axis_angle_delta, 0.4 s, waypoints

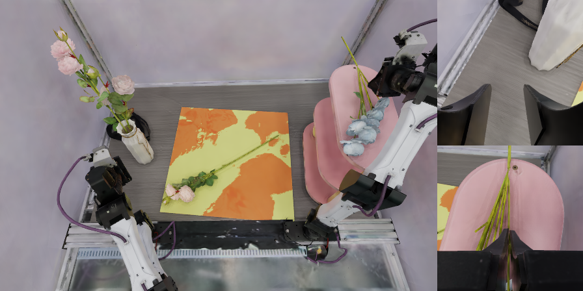R 353 -438 411, 86 7 -51, 8 -100 -1, 2. L 191 402 171, 82 38 -43, 42 -91 0, 40. Camera -156 13 955, 49 2 -87, -1 -100 -3

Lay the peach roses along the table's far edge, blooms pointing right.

right position: 0.0 -0.1 0.6; rotation: 0.05 -1.00 -0.06 1.2; gripper: 1.2
left position: 0.0 0.0 0.0; gripper: 4.0
